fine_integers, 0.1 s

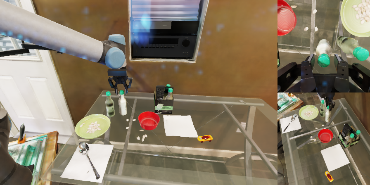R 510 259 163, 0 0 -100, -92 40 0, 42. Camera 342 -405 549, 33 80 -50, 92 -39 -1
51000,25920,16303,-17147,26298,-20,4245

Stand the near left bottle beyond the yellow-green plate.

50988,25899,20500,-17142,26308,-11,4690
